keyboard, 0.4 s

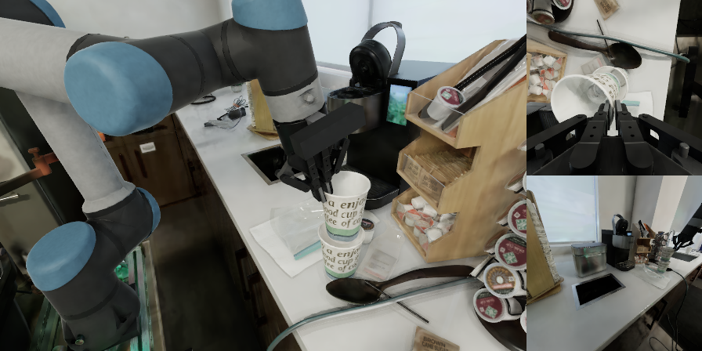R 71 265 397, 23 97 12, -88 26 -39, 7. Camera 490, -5 49 87, 99 11 0

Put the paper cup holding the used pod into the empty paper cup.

> f43 x1
